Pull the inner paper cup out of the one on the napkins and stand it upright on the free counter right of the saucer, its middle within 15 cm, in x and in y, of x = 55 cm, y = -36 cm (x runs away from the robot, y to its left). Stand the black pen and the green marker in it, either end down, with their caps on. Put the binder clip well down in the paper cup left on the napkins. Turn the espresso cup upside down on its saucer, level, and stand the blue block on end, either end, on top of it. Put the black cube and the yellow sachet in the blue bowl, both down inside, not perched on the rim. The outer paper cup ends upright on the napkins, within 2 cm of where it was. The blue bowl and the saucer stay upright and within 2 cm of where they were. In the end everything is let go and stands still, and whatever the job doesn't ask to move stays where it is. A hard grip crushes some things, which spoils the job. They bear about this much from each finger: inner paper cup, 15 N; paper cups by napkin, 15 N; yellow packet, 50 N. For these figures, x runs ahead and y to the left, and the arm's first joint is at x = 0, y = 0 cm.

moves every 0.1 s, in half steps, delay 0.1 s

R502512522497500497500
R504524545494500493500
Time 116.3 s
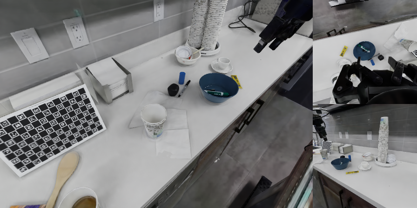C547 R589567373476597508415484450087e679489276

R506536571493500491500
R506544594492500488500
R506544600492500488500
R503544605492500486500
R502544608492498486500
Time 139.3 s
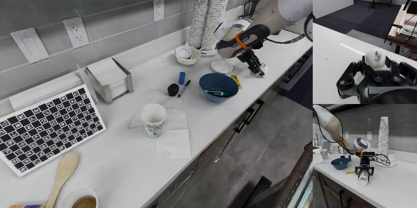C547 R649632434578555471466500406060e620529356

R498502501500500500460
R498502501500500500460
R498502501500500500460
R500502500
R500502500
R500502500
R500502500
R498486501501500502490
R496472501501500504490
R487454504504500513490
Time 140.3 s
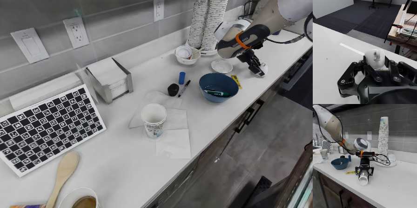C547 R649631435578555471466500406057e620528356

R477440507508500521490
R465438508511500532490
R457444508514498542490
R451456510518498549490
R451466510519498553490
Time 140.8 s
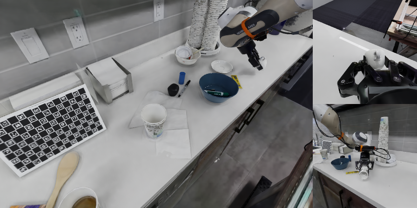C547 R641622437567570476466500406057e624519352

R453476509520500555490
R452482507520500555490
R452488507519498553490
R452492507519498553490
R450494508519498553490
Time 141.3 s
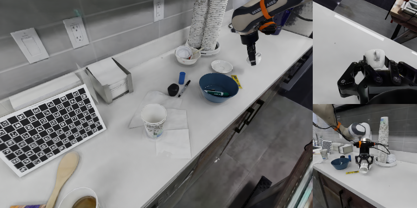C547 R632620440543589484465500406057e632508346

R451496510519498553490
R451494510519498553490
R451494512521498552490
R453494511521498550490
R453494511521498550490
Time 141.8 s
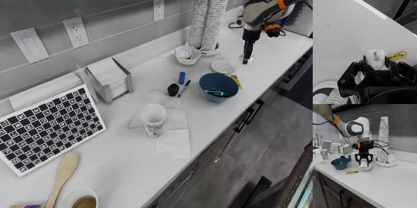C547 R621620443512599494465499406057e640502342

R453492511521498550490
R454492513522498550490
R456494515522498550490
R457494516522498548490
R459498516522498548490
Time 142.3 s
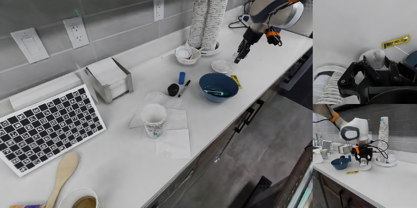C547 R609620445478597506465498406057e645499340

R457500518524498547490
R458504520524500547490
R460508522523500545490
R463516523522500541490
R466524526522500540490
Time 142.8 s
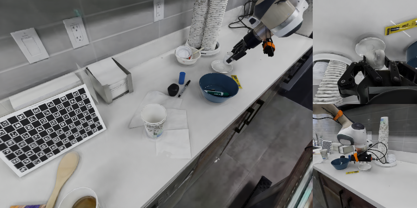C547 R598620446448584516466497406057e649499341

R476534526518500528490
R486538525514500521490
R494532524510500512490
R497526526508500506490
R499522527507500502490
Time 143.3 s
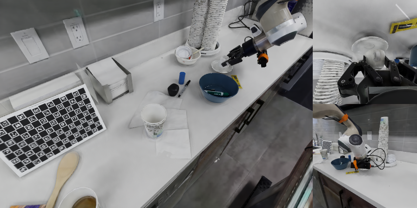C547 R594625446434572522466498406057e652502346

R502520529506500500490
R504520528
R506522527
R506524527
R506524527
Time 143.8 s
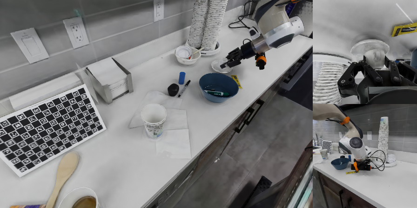C547 R593628447434571522467498406057e652504348

R508518527
R508512527
R508508527506502500490
R508506527506502500490
R508506527
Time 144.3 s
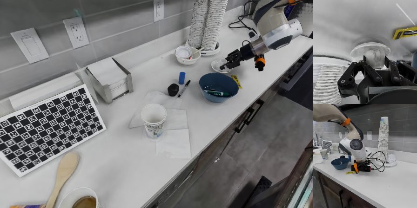C547 R593630447433571522467498406057e652505349

R507506523
R502506516
R500504508
hold
hold
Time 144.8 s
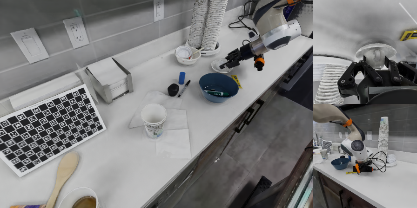C547 R594631450434571524466500406057e652506351

R499496498
R501496498
R501496498
R501498498
R501498498
R501498498
R501498498
R501498498
R501498498
R501498496
R501498498
R501498496
R501498496
R501498496
R501498496
R501498496
R501500496
R501500496
R501500496
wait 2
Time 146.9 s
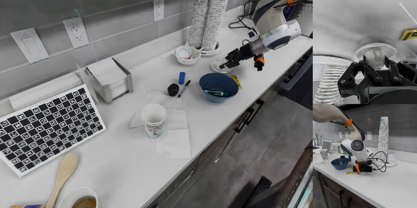C547 R594631450434571524466500406057e652506351

hold
hold
hold
R500500500500500500514
R500500500500500500512
R500500500500500500512
